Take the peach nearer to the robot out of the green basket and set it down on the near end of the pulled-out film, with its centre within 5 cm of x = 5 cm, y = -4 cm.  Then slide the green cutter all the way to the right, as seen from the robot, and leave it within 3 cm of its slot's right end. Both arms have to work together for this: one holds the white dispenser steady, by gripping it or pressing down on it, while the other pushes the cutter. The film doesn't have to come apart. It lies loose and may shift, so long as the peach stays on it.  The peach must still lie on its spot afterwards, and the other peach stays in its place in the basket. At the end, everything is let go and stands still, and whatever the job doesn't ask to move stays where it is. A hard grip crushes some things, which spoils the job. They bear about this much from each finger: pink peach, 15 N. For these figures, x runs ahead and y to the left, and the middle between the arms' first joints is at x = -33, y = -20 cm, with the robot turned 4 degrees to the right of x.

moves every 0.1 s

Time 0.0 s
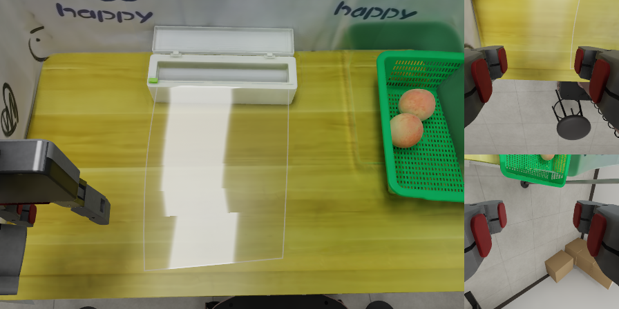C567 R663604293500582557497443582105e696568234 L431661288497600501600503501105e412608265

R501491502503499504500
R504481503506498507500
R502466501510497511500
R500455499513496514500
R494447490515495514500
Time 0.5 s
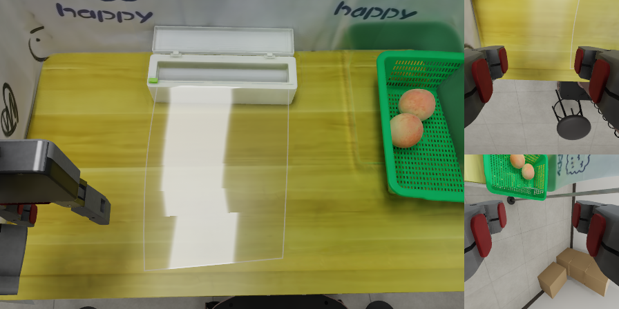C567 R662587293481570569504431572106e699571229 L431661288497600501600503501106e412608265

R489441481517495513500
R490446472519493513500
R493453465521492513500
R503471462521492515500
R511487461521490516500
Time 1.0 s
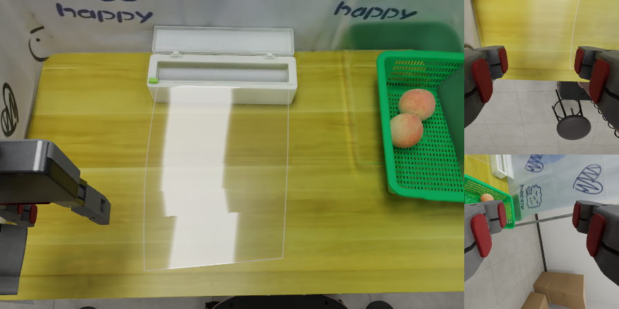C567 R659564276455533583516412544106e704581220 L431661288497600501600503501106e412608265

R513501470517491514500
R513510478513493513500
R514511479513495512500
R515511477513497512500
R515508474513496514500
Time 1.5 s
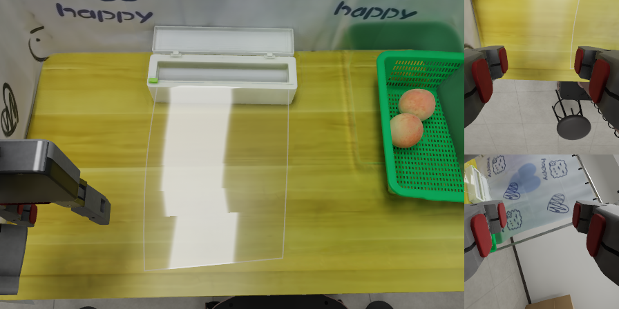C567 R665566262440497580533408522106e704614209 L431661288497600501600503501106e412608265

R514502470515494514500
R510494467517489513500
R507491467518485512500
R499488468517481508500
R493485470515479505500
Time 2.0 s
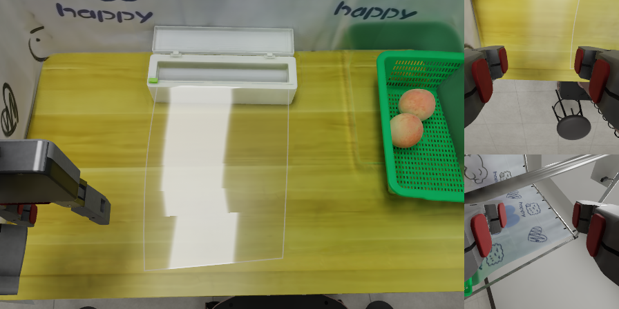C567 R669561245426463556549413506106e698626212 L431661288497600501600503501106e412608265

R489485476513481500500
R486488482511483497500
R485489484509483495500
R486489483509484494500
R483489488507486492500
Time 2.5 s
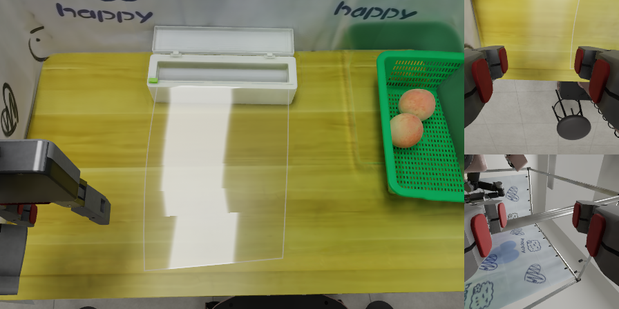C567 R661554235411461521541409504106e700618222 L431661288497600501600503501106e412608265

R479491492505488490500
R479492492505488490500
R480492490505488490500
R478492493504491487500
R475492496504493484500
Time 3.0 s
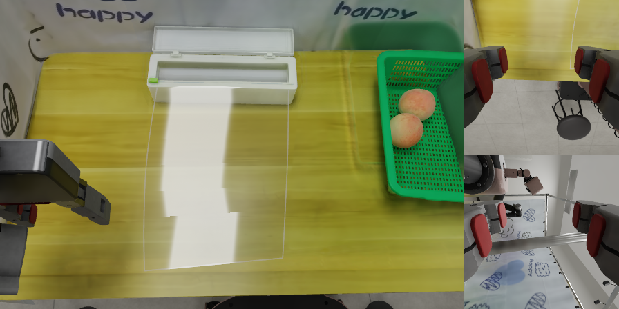C567 R650548231402480500520402502106e704605225 L431661288497600501600503501106e412608265

R476493497503494485500
R477494496502495486500
R478494493501498484500
R479494490501501482500
R478493492500504483500
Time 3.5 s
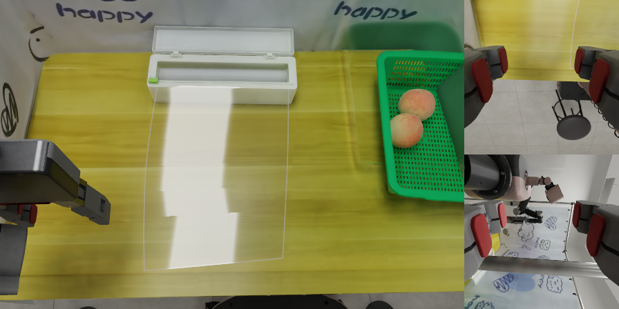C567 R638544227400509496491400499106e706581215 L431661288497600501600503501106e412608265

R477491495499505484500
R475492498500505484500
R474493503499507484500
R470497503499507483500
R466499503499506481500
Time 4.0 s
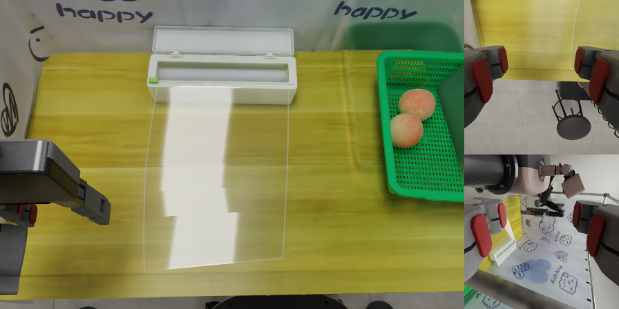C567 R623539227408538507462408502106e693552202 L431661288497600501600503501106e412608265

R462504506499507480500
R458508511498509479500
R458516512497511478500
R457523516496514477500
R461530517495516477500
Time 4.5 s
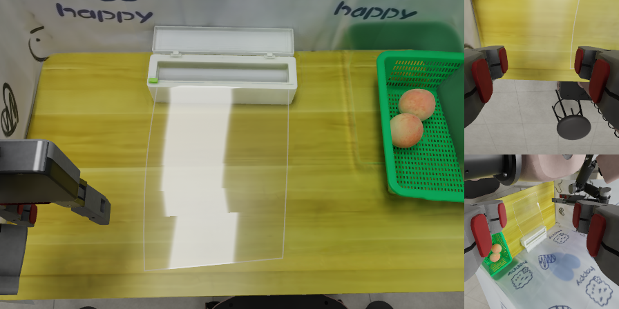C567 R600547234434572521431430518106e665532199 L431661288497600501600503501106e412608265

R465535519495517478500
R468541524496518480500
R472546528496520481500
R478549530496518484500
R482551536496516487500
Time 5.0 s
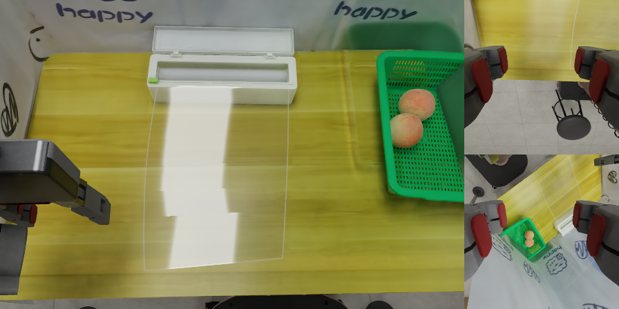C567 R583570249470590531423458548106e638527195 L431661288497600501600503501106e412608265

R486551537496513490500
R488550538497511492500
R492551538497511494500
R494551538498510495500
R496553536499509495495
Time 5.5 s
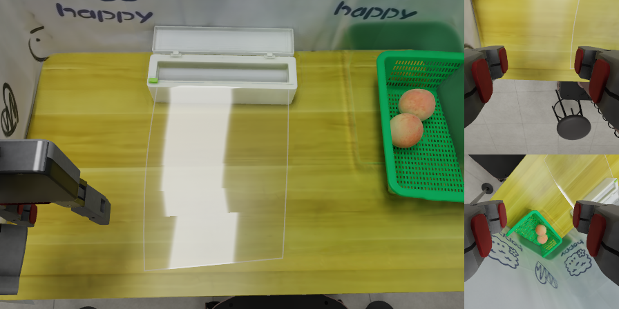C567 R576598271488594532431469566102e625528200 L431661288497600501600503501106e412608265

R497553534500508496495
R499553535502507496495
R503555534502507496500
R506549530501506497500
R508543528501505498500
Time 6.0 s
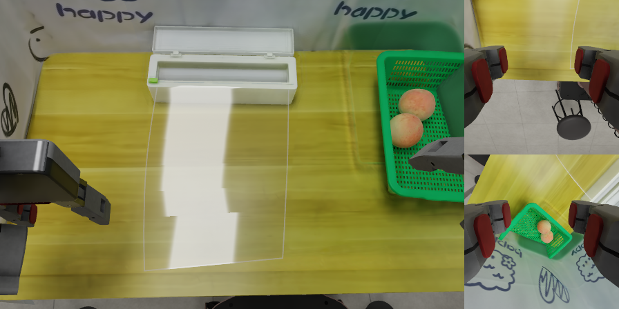C567 R575626290497593536439470573095e617530207 L431661288497600501600503501106e412608265

R508532521501504498500
R508524515501503498500
R505511507
R503501501
R502498500
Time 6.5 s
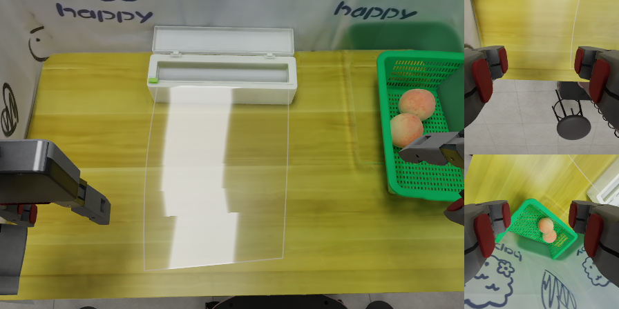C567 R577635296500593537441470575095e614532211 L431661288497600501600503501106e412608265

R502498500
R502498500
R502499499
hold
hold
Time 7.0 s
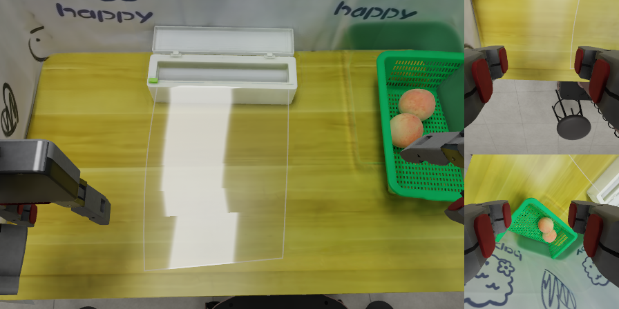C567 R577635296500593537441471575094e614532211 L431661288497600501600503501106e412608265

hold
hold
hold
hold
hold
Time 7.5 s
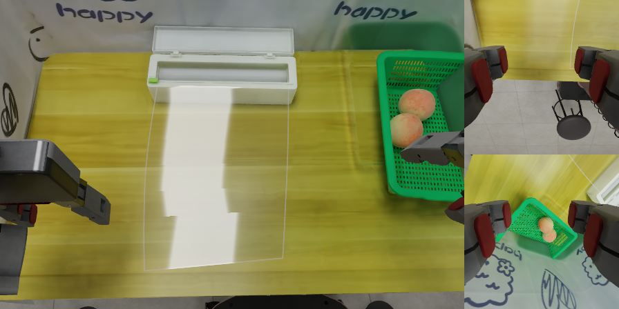C567 R577635296501593537441470575094e614532211 L431661288497600501600503501106e412608265

hold
hold
hold
hold
hold
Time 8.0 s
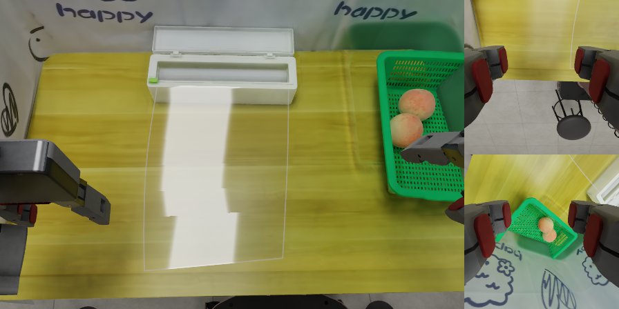C567 R577635296501593537441470575094e614532211 L431661288497600501600503501106e412608265

hold
hold
hold
hold
hold
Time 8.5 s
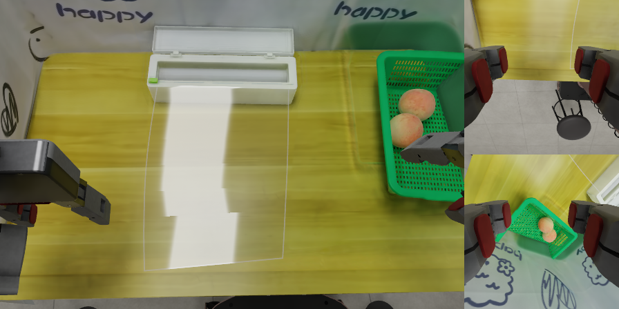C567 R577635296501593537441470575093e614532211 L431661288497600501600503501106e412608265

hold
hold
hold
hold
hold
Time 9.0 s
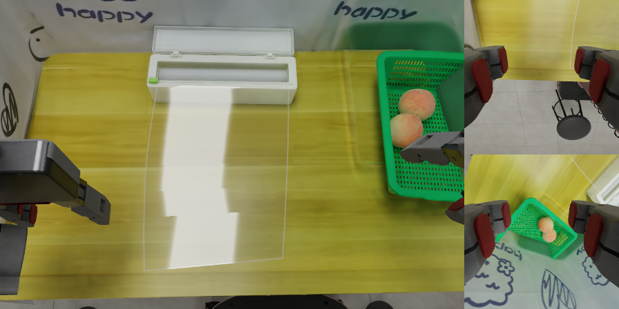C567 R577635296501593537441470575093e614532211 L431661288497600501600503501106e412608265

hold
hold
hold
hold
hold
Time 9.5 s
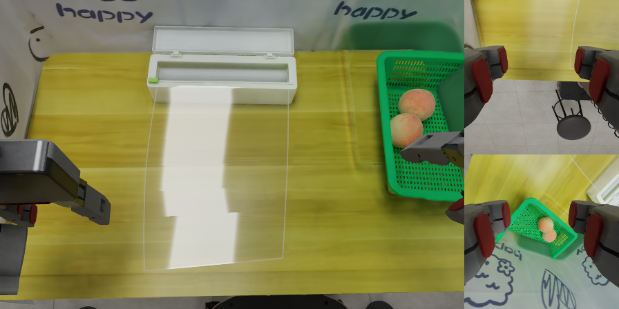C567 R577635296501593537441470575094e614532211 L431661288497600501600503501106e412608265

hold
hold
hold
hold
hold
